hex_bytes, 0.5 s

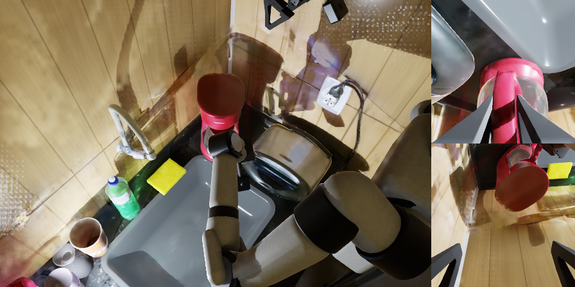R 144 436 633, -26 95 16, -62 -4 -78, 89. L 49 850 520, -7 91 40, -98 1 -20, 22. Camera 1064, 0 83 55, 100 0 0

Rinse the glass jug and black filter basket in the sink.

800800800800800800029AA0A106D18A580894FFFF
